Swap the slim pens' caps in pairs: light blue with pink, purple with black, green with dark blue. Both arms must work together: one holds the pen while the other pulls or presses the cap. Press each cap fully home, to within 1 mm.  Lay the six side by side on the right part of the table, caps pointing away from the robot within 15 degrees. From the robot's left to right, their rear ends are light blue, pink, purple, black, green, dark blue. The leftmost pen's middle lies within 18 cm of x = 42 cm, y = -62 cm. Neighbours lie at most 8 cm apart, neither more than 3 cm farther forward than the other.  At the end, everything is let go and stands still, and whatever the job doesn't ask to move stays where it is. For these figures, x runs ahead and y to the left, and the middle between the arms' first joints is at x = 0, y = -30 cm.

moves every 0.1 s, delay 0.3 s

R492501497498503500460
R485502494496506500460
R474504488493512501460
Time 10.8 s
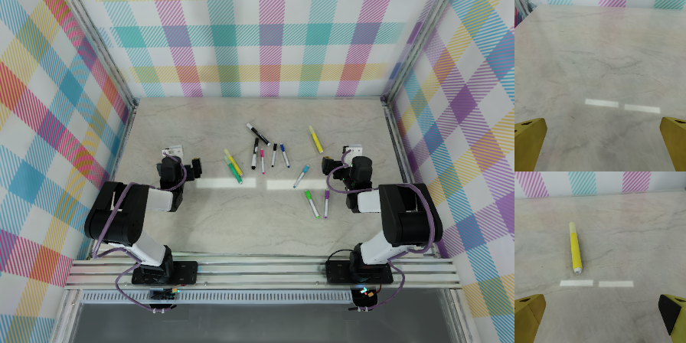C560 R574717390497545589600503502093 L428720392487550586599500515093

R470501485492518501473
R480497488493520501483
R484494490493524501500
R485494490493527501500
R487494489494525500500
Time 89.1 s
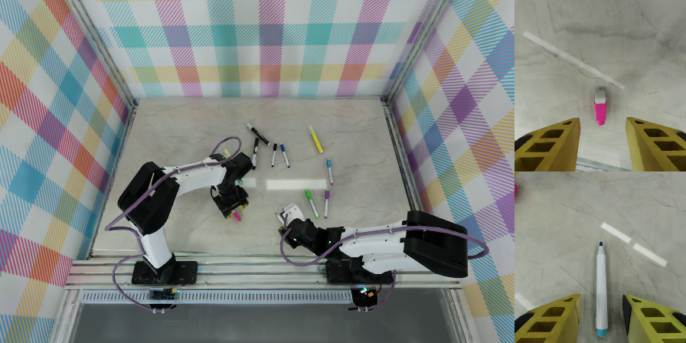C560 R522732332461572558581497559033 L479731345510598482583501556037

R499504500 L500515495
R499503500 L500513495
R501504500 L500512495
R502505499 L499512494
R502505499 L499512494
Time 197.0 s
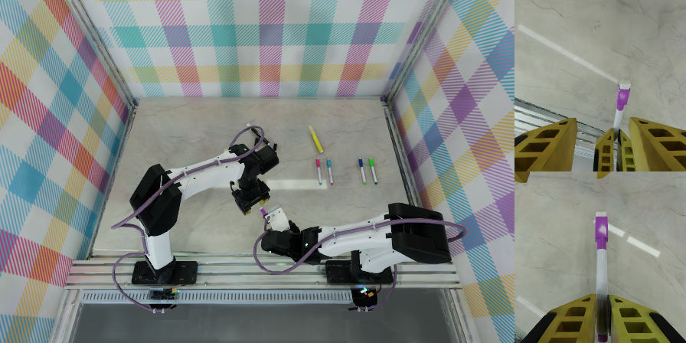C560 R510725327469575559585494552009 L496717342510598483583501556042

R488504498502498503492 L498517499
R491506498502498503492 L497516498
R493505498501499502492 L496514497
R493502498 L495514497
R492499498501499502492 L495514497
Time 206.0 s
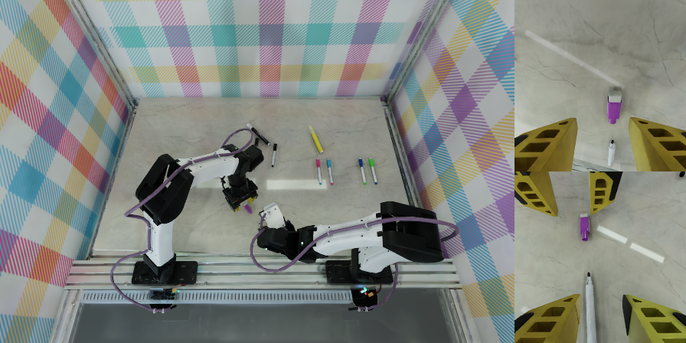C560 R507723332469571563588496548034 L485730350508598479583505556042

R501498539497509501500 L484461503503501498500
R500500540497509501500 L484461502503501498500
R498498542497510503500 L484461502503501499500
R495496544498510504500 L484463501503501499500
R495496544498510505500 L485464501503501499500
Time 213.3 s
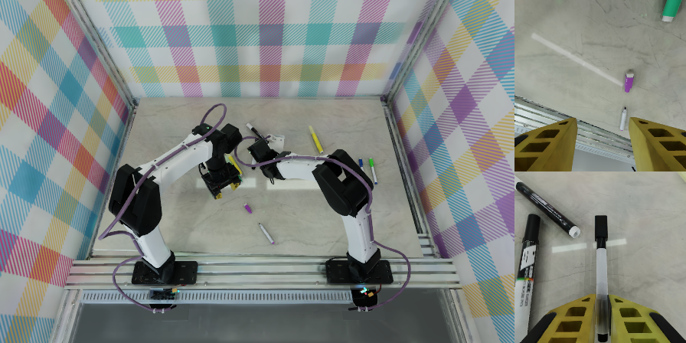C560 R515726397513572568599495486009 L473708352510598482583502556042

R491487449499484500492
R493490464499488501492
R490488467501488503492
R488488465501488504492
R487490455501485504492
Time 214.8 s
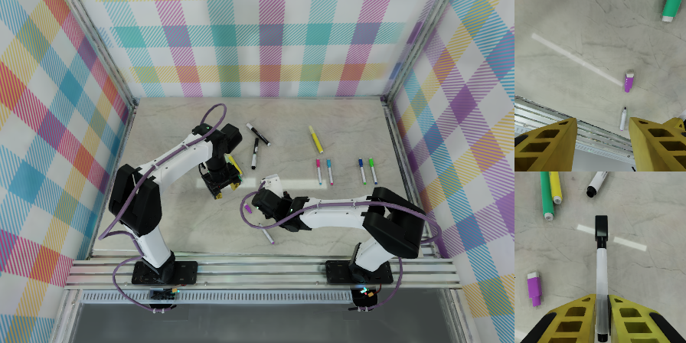C560 R510721351484574565594492533009 L473708352510598482583502556042

R493497465501490505492 L526506486
R493500459501489504492 L532508482
R492498464501491506492 L537509480499497500500
R493496473501495507492 L540509481500496500500
R495494483501498507492 L534506485500495499500
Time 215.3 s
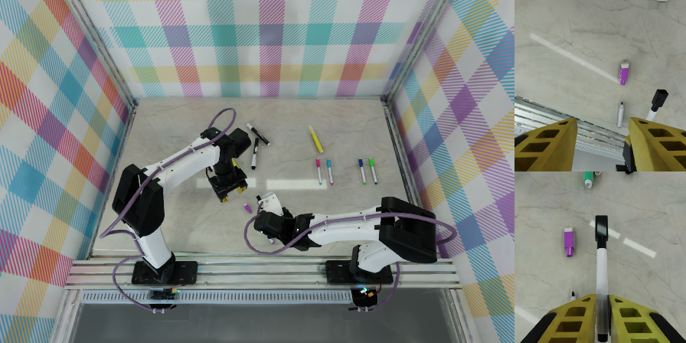C560 R507722336472575561586492550009 L479710349509598482584502554042

R496497492502500507492 L529503489500495499500
R497501498502502507492 L524501492500494498500
R497505500502503506492 L518511495500495498500
R496508501502502505492 L513521495500496499500
R496506500502502505492 L507520497500497499500
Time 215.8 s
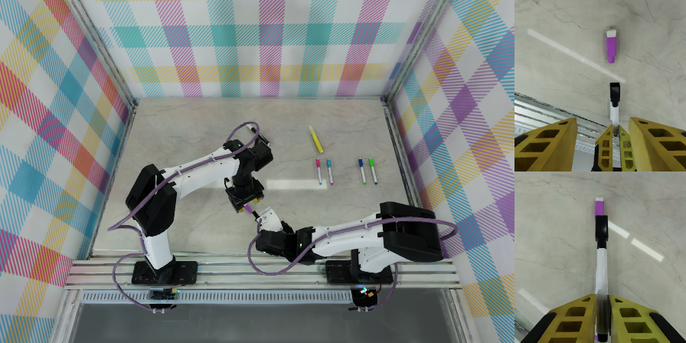C560 R506725326466575557581493558009 L491713342507598481585504553042

R497501500502502505492 L503524495
R496496500502502505492 L503523495
R496495500502502504492 L502523495
R497496500501502504492 L502522495
R498496500501502503492 L502518495
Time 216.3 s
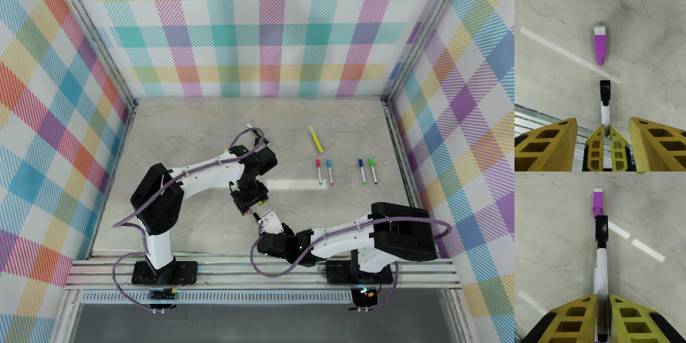C560 R506729326465574557581494558009 L494719342509598483584502555042

R499496500501502503492 L503516495
R500497500 L502513495
R500498501 L501513494
L500514493
L500514493498498501500
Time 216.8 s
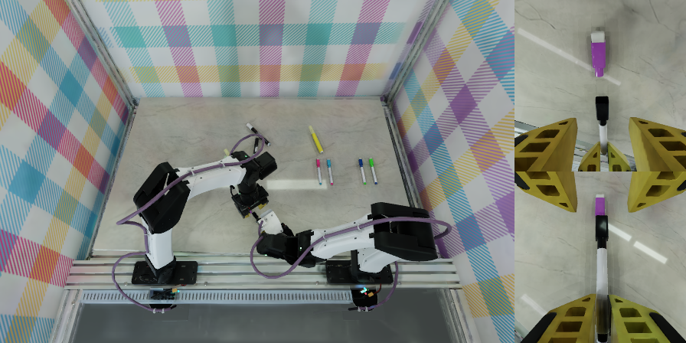C560 R505728326464573558582496557009 L495725343510598483584501555042

L500513493498498501500
L500510494498498501500
L499507493
L499505493498498501500
L498505492498498501500
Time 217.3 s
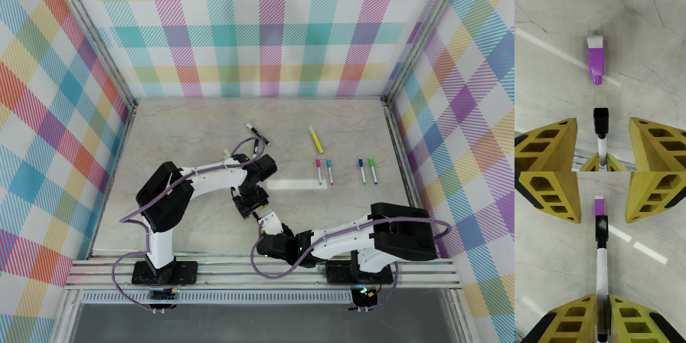C560 R505728326464572559583496556009 L495728343510598483584501555042

L498505492498498501500
L498505492498498502500
L499503494
L501501496
L500501498
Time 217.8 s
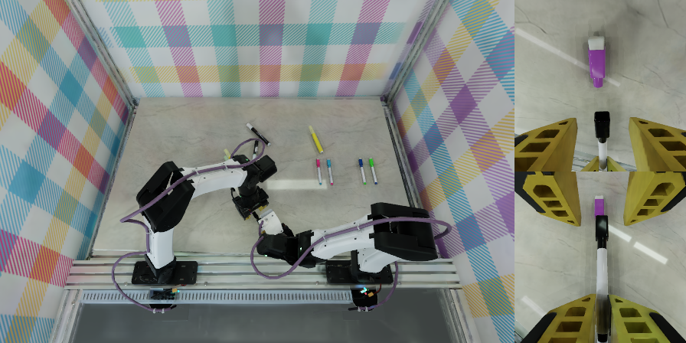C560 R505728326464572559583496556009 L495729342510598483583501556042

L499501498
L499501499
hold
hold
hold
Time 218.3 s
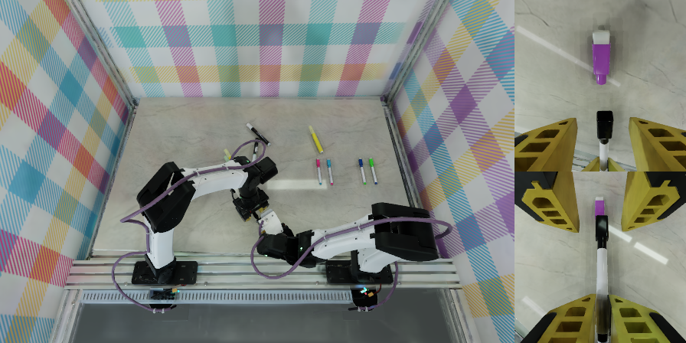C560 R505728326464572559583496556009 L495730341509598483582502557042

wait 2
L499500500499501500460
L499500500499501500460
L499500500500501500480
L499500499499500500489
L499500499499500500489
L499500499499500500489
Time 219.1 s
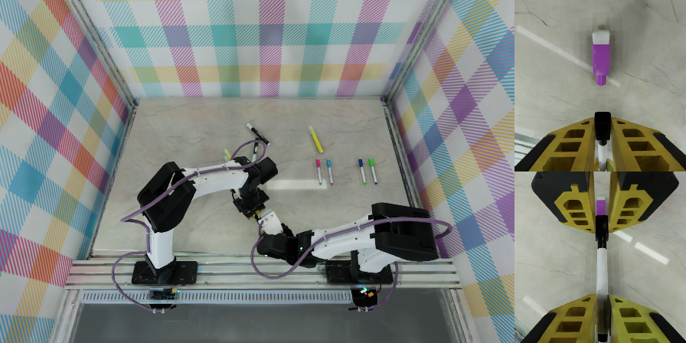C560 R505728326463572558583497556009 L495730341509598483582502557011

R502501498499500499492 L495500504501500501490
R503502496498500498492 L492500509503500502490
R504503495497500497492 L489500514504501503490
R506504494497500497492 L487500517505501504490
R506504494497500497492 L487499517505500504490
R507504493496500496492 L485500520507500505490
R507505492495500496492 L483500523508499506490
R508505491495500495492 L481500526509499507490
R507505491495500496492 L481500526509499507490
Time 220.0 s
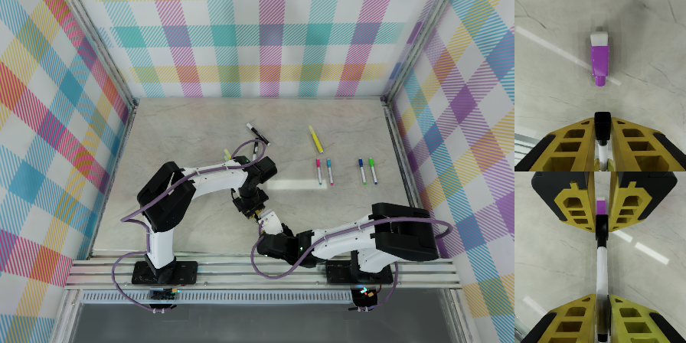C560 R505727326463572558583497556009 L495730342510598482583502555011

R507505491495499495492 L481500527510499508490
R505505493495500496492 L487498519508500506490
R503504492495500497492 L492497515507501504490
R502504492495500498492 L493496515506501503490
R500502492495499499492 L495496513505501503490
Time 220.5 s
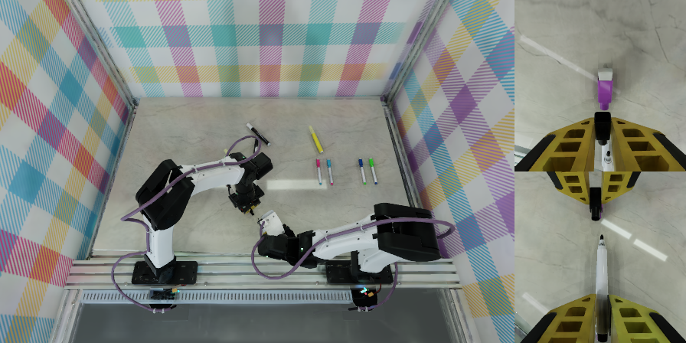C560 R507728325465574557583496556009 L490731347506599487582503557011

R499502492496499499492 L496496512505501502490
R498501493496499499492 L498496510504501501490
R498502493496499499492 L499495509504501501490
R498502494496499499492 L499495509504501501490
R498501494496499499492 L499495509504500501490
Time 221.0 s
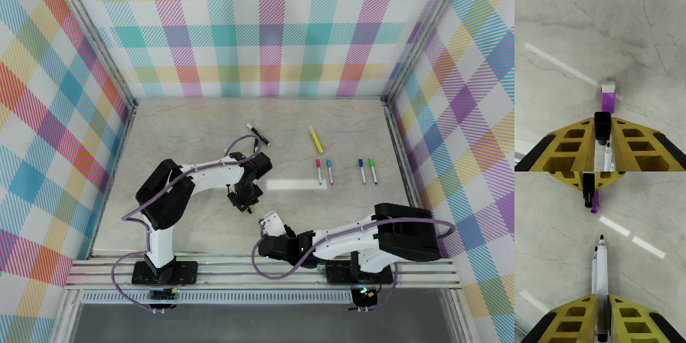C560 R508729324467575557583495556009 L489731349503599490582504557011

R497500495497499500492 L500495508
R497499496 L500496506
R497499498 L500497503
R498499500 L500498501
L501498501
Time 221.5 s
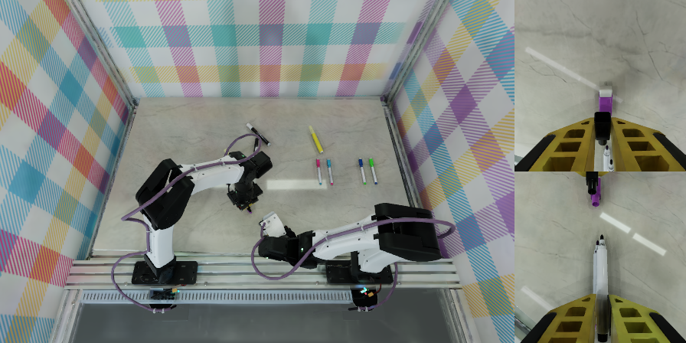C560 R508729323467577554582495556009 L488730350501600492583503556011

L501498501
hold
hold
hold
L493500495497500497490
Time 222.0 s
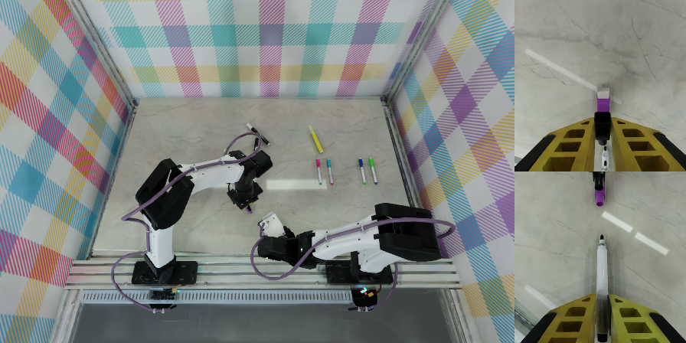C560 R507729322467578554582496557009 L488730351501600493583503556012

L486501490495500496490
R498499503502500501492 L480503483492500494490
R497497505503500501492 L481501480492501492490
R496496506504500502492 L488497482493501490490
R495496506504500502492 L497496487496502491490
R494495509505500503492 L501500490497501491490
R493494511506500504492 L503504491497501492490
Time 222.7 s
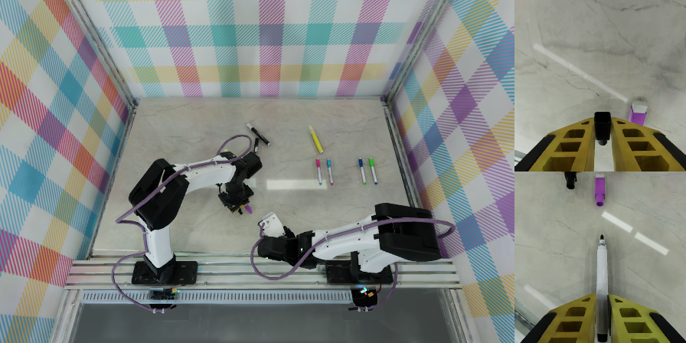C560 R507729322467578554582496557009 L480732348500599487582508557012

R493494512507501504492 L502506491497501492490
R495495512507501503492 L504504494498500492490
R498497510506501502492 L506505495499500493490
R500499509505501500492 L507505496500500493490
R502500509505502500492 L507507496500500494490
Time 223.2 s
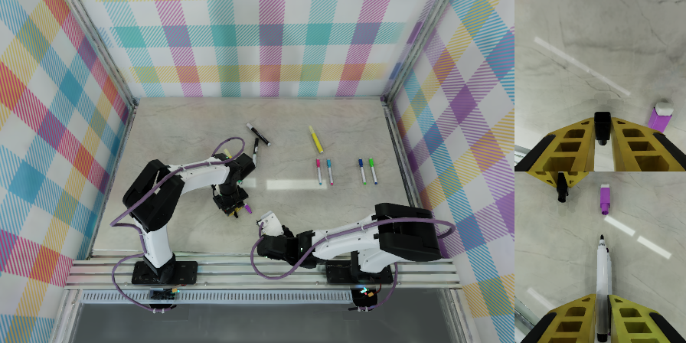C560 R505728323463575554582498558009 L477734345503598482582508556012

R502501508504502500492 L507507496500500494490
R502501508504502500492 L507505496500500494490
R503502507504502499492 L506504496499500495490
R504504504503501498492 L506503495499500495490
R504505502 L506503495499500495490
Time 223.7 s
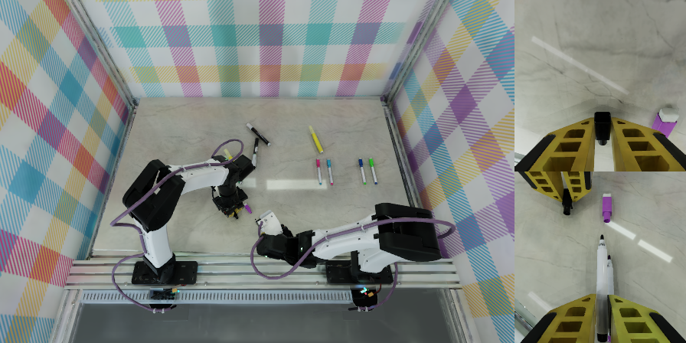C560 R504727324462573556582499557009 L477735345505598483583506556012

R504504500 L506503495499500495490
R502502500 L505501496499500496490
L505499498499500497490
L503498499
L502498499
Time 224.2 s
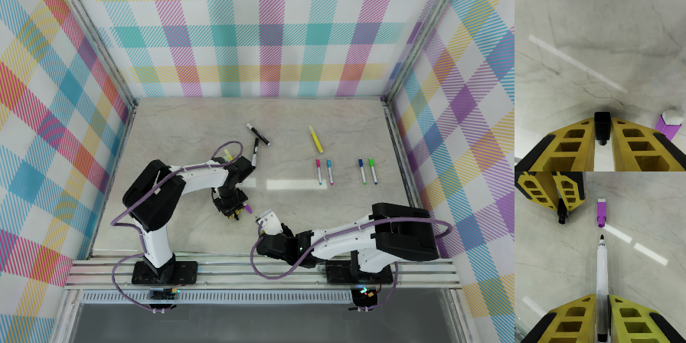C560 R505727326463572559582496556009 L477737344507598482583505556012

hold
hold
hold
hold
hold
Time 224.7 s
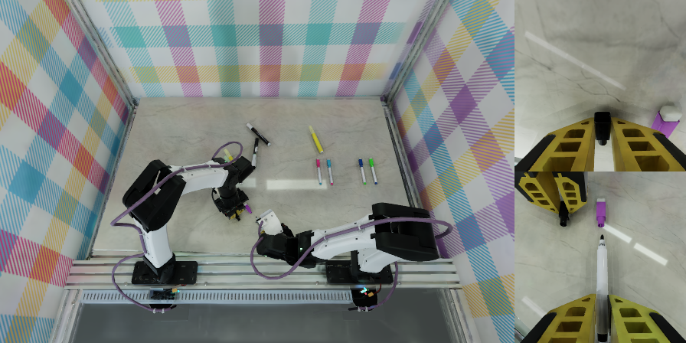C560 R505727326463572559582496556009 L478736344509598481583503556012

hold
hold
L499500500500500500527
L499500500500500500527
L499500500500500500520
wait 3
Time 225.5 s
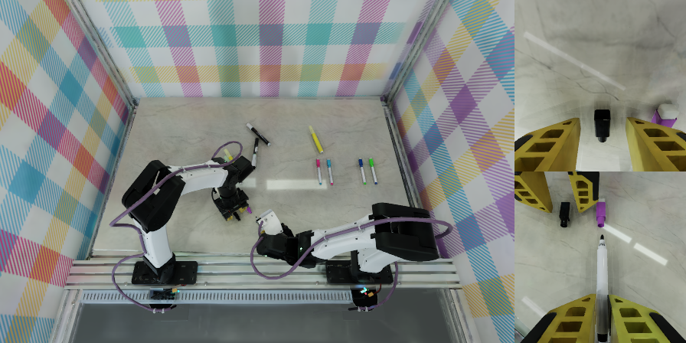C560 R505727326463572559582496556009 L478736344509598482583503556037

L499493500
L500485500
L503480502
L506476504
L514483509
L516491511
L516499509
L513506505497500504500
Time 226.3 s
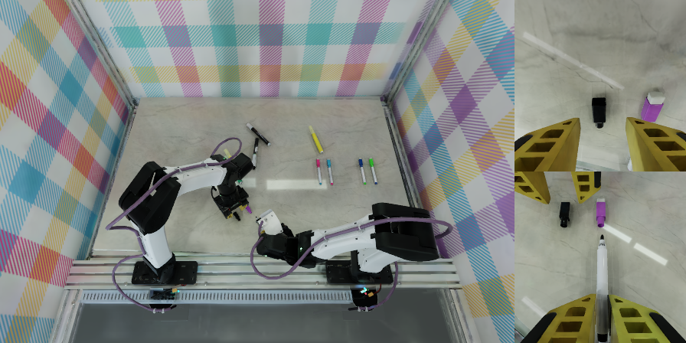C560 R505727326463572559582496556009 L479731345510598483583501556037

L510510502496499504500
L508509502496499504500
L508508503496498504500
L509508504496498504500
L509509503496498504500
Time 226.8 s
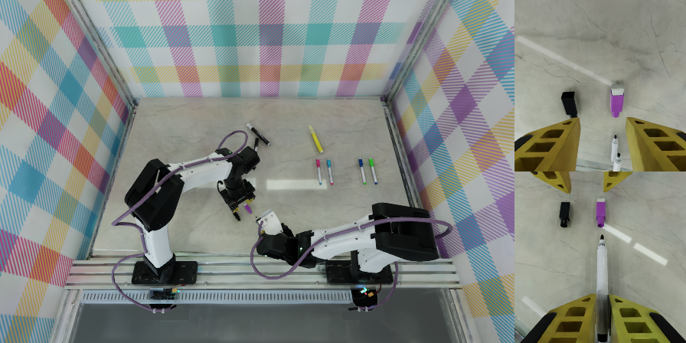C560 R505727326463572559582496556009 L485729349512598485584498555037

L508509502497498504500
L505508500497498504500
L503508499497498504500
L502508499497497504500
L501508499497497504500
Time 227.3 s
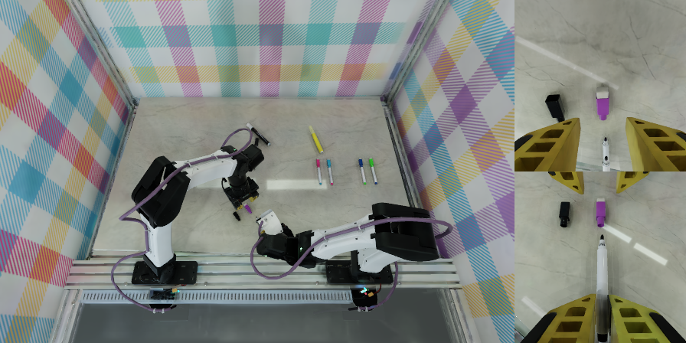C560 R505727326463572559582496556009 L488729352512598485584498554037

L501508499497498504500
L501508499497498504500
L501507499497498503500
L499503499498498502500
hold
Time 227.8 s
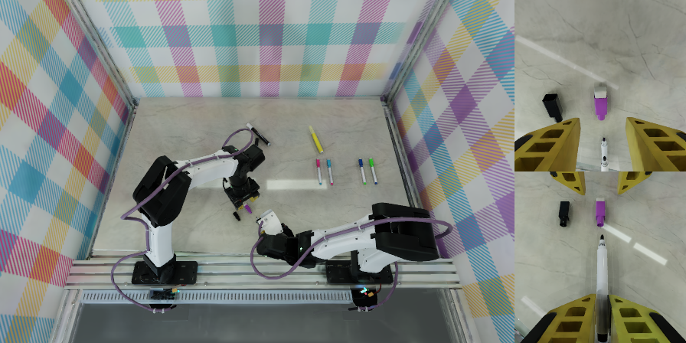C560 R505727326464572559582495556009 L488730352511598484584500555037

hold
hold
hold
hold
L502501499
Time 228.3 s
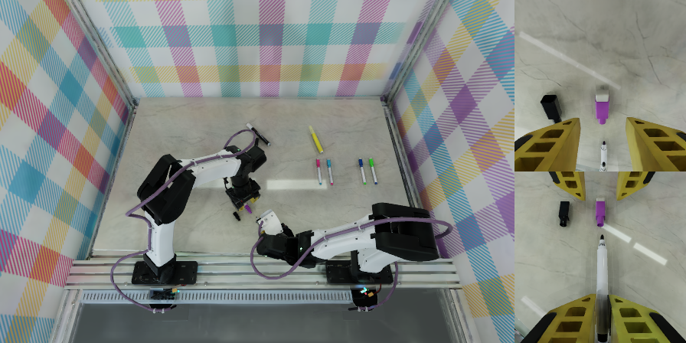C560 R505727326464572559582495556009 L488731351509598482582503556037

L505503498
L505506498
L504509499
L503510501
L503511502
L503512502
L503514502
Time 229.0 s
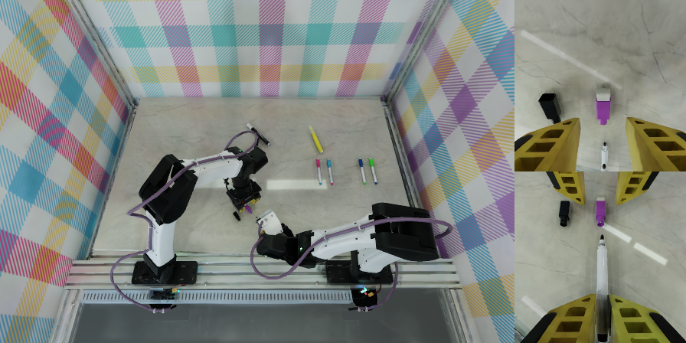C560 R505727326464572559582496556009 L489732350508598481582504556037

L502513501
L501512500
L500509499
L500508499
L499508498
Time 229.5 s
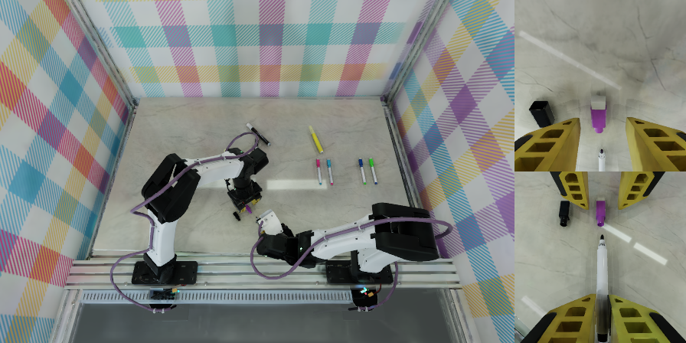C560 R505727326464572559582496556009 L490735351509598481582504557037

L499507498
L500506499
L501503501
L502501501
hold
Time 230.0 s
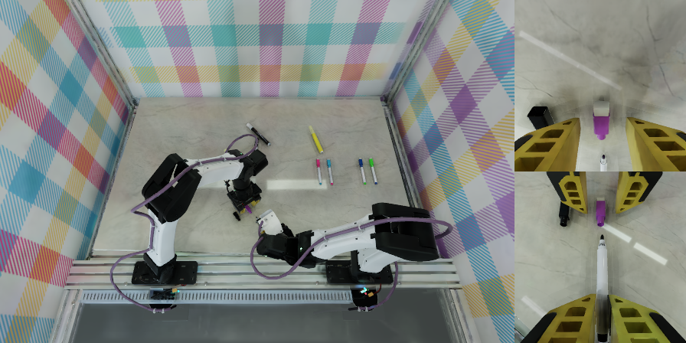C560 R505727326464572559582496556009 L489736350509598481582504557037

hold
hold
hold
L499500499500501500463
L499500499500500500463
L499500499500500500485
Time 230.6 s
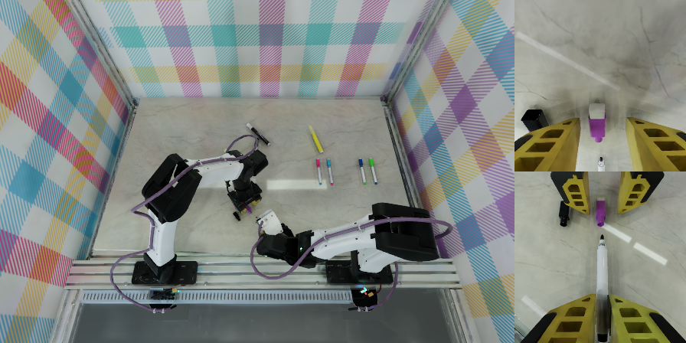C560 R505727326464572559582496556009 L490737351510598482582502557037

L499500499500500500489
L499500499500500500489
L499500499500500500489
L499493499
L499487499
L499483499500499500490
L500481496500496500490
L500478495500493500490
L501476494500491500490
L501475495501491499490
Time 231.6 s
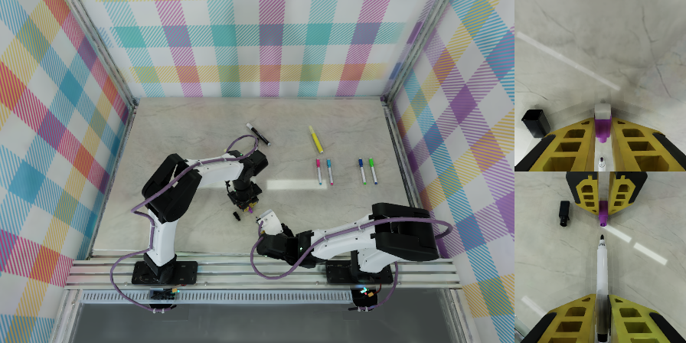C560 R505727326464572559582496556009 L490737351509598482582503557011

L502477494501494499490
L502481493501497499490
L502484493
L500485495
L499484498
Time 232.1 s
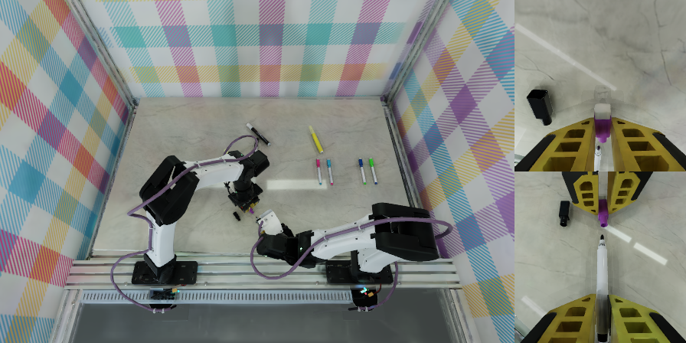C560 R505727326464572559582496556009 L491734349510598483578503563011

L498484499
L498484499
L498484499
L499486499
L499491500
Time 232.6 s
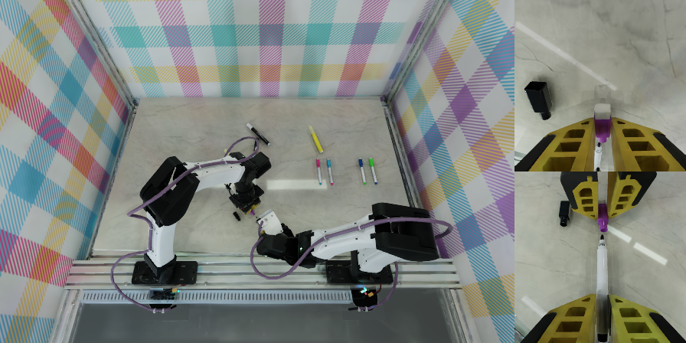C560 R505727326464572559582496556009 L491734347509598482578504563011

L500497500
hold
L502499502
L502499502
L502499502
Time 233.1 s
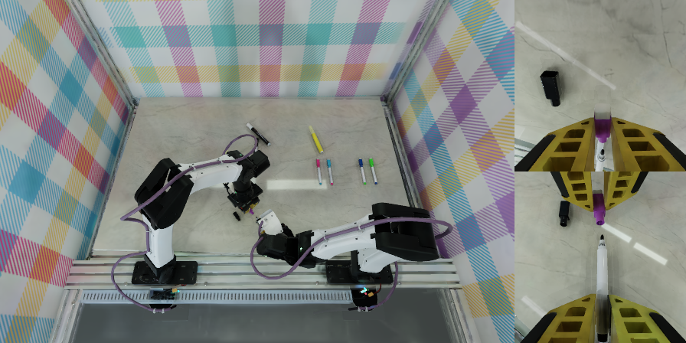C560 R505727326464572559582496556009 L490730347510598483577503564012

L502499502
L502499502
L502499502
L502499502
L502500502
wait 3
L502500498500502500490
L504500496
L505499493
L504500493
L502500495
L500500498
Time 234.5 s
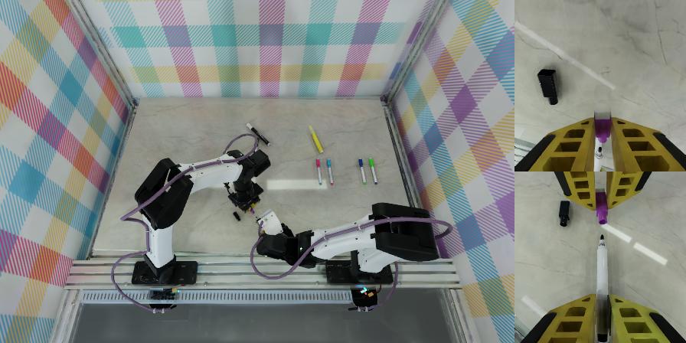C560 R505727326464572559582496556009 L491730347510598483578502563012

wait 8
L499499498
L499499499
L498499499
L498499499
L498499499
L499499499
hold
hold
hold
L501500497500501500490
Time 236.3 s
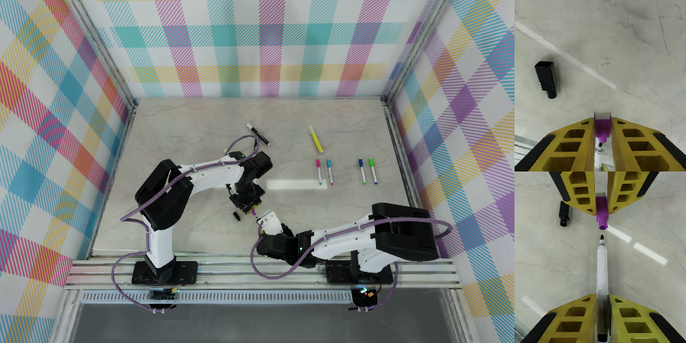C560 R505727326464572559582496556009 L492729345510598483578503562012

L503500495500502500490
L504499494
L505500493500503500490
L505500493
L504500494500502500490
L503500496
L500500500
hold
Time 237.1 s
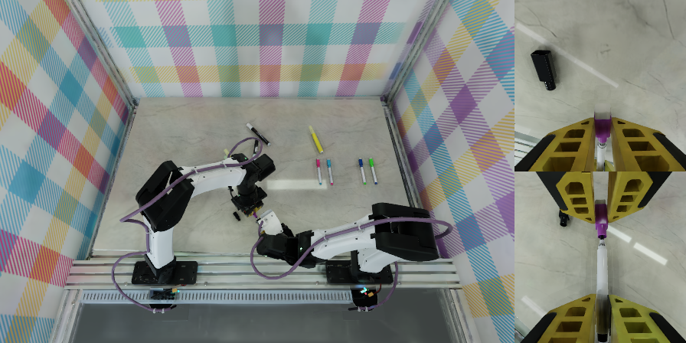C560 R505727326464572559582496556009 L494729343510598483580503560012

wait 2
L502500498500502500490
L504500497500504500490
R500499501501500501492 L507501493498504499490
R499498503502500502492 L510500488497504498490
R499498503 L509500489496504497490
R498497503502500502492 L511500486495503497490
R498497504503500502492 L511501486495502496490
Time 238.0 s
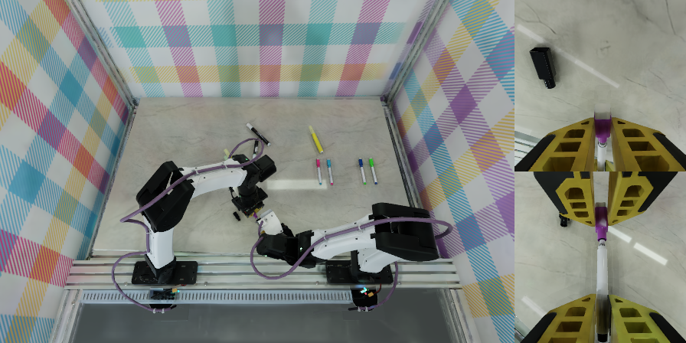C560 R505727326463572559582496556009 L494729343509598483581503559012

R498496505504500503492 L513500484494502496490
R497495506504500503492 L514500481493502495490
R497495507505501504492 L516500479492502494490
R496494507505501505492 L517500478491502494490
R496494507505501505492 L516501479492502494490
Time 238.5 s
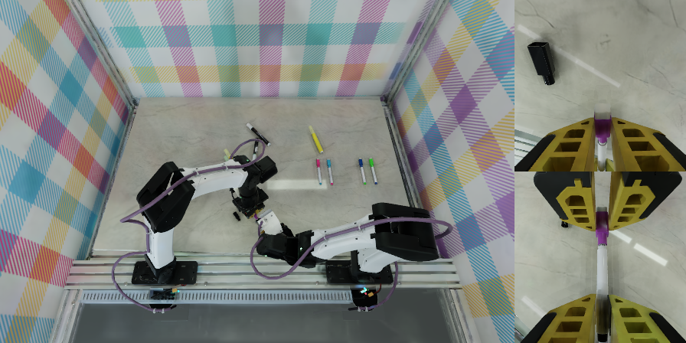C560 R504727326463572559582495557009 L494729342509598483581503558012

R496494507505501505492 L516501480492502494490
R496494507505501505492 L516500480492502494490
R496494507505502505492 L516500480492502494490
R496493507504502505492 L516500480492502494490
R496493507504502505492 L516500480492502494490
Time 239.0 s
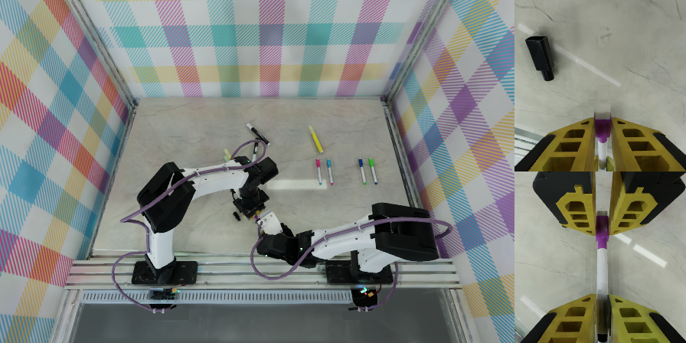C560 R504727326463572559581495558009 L495729341509598482581503558012

R496493507504502505492 L516500480492502494490
R496493507504502505492 L516500480492502494490
R496493507504502505492 L516500480492502494490
R499497503501502503492 L508501492496503497490
R502501498498502501492 L500501505501503500490
R502501499498502501492 L500501504500503499526
R502500499 L501501503500503499526
L501501502500502499520
L502500502
L502501502
L502500502
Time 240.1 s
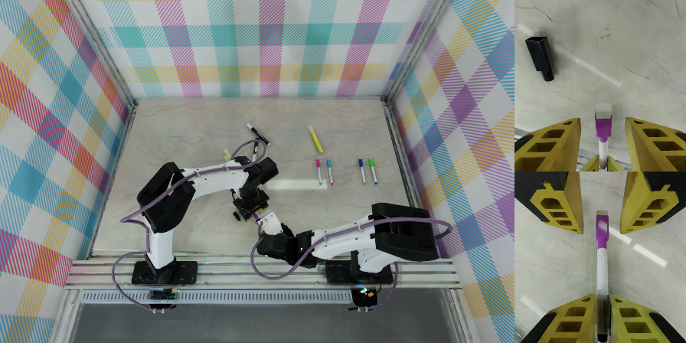C560 R505727326463572559582495558009 L495729341509598482582503557036

L499494506
L496487510
R502499495 L492481517
R505499490 L489478520
R508498486 L486477520
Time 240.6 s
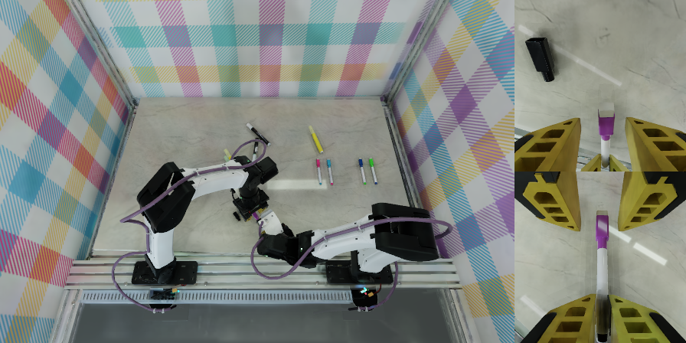C560 R505728326464572559582495557009 L495728341509598482582503556036

R510498484 L485477519
R519494495501502499492 L484488509
R527491507502504498492 L484500500
R535485517503506497492 L484509492
R540483523503507496492 L483515490
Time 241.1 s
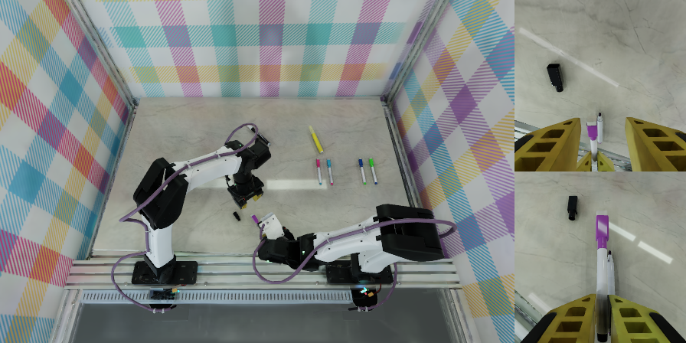C560 R505726322461573557582499557009 L491721350510598482582502558036

R543484523502507494492 L486517494
R545490522502506493492 L489517498503500498500
R546497521501504492492 L490517499503500497500
R545502520500503491492 L491516500504501497500
R544507519499503491492 L493515501504500497500
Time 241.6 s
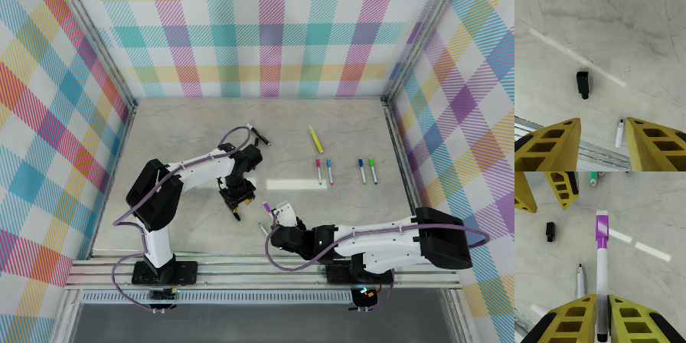C560 R515716329464570562588503548009 L483725346507598479582506556036

R541510518499502492492 L494513502504500497500
R541512518499502493492 L495513502504500497500
R527511510499498494492 L497509504504500498500
R524509510499498495492 L500506504503500498500
R525509513499498496492 L502503506503500498500
